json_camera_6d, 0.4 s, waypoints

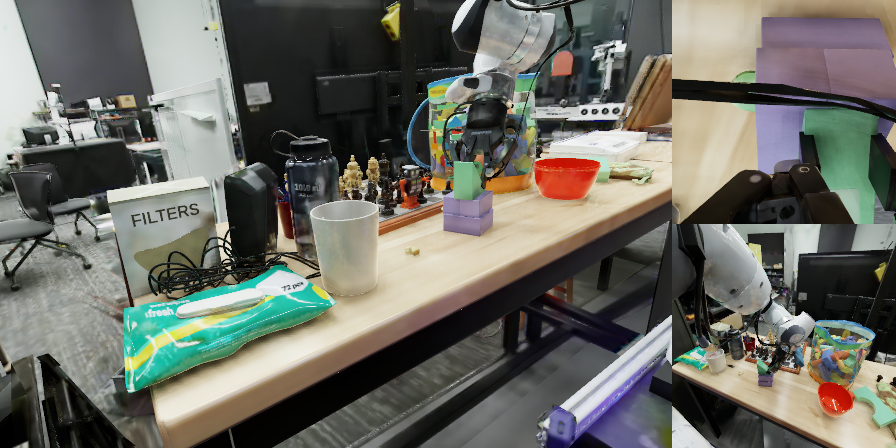R 277 -84 735, -23 97 -12, 78 11 -62, 31. Camera 271, -8 -94 -32
{"arm": {"position": [0.277, -0.084, 0.735], "rotation": [0.588, 0.231, 0.775, 0.776, 0.108, -0.621], "gripper": 0.031}}

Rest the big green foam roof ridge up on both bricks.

{"arm": {"position": [0.275, -0.085, 0.738], "rotation": [0.582, 0.232, 0.780, 0.781, 0.109, -0.615], "gripper": 0.000}}
